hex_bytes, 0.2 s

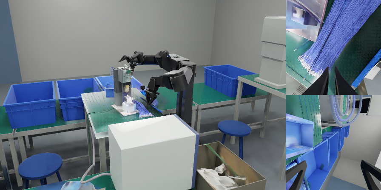R -173 499 2055, -87 37 -32, -35 -93 -13, 99. L 43 674 1668, -27 96 -11, 60 25 76, 10. Camera 739, 0 34 94, 100 0 0

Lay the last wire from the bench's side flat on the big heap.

80080080080080080002470C72082A7A67DA63BE2E
